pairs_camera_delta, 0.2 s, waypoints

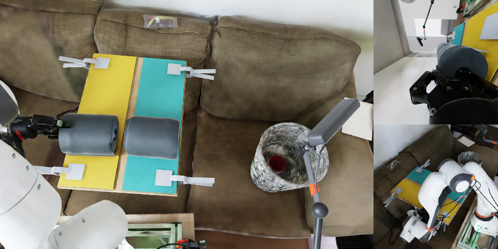R -372 12 835, 100 2 6, -6 43 90, 47. Camera 1413, 6 -43 -90

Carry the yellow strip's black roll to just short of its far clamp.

position x=+1 y=+0 z=-3 rotation rx=-0.5 ry=-0.1 rz=+0.1 grip=-40
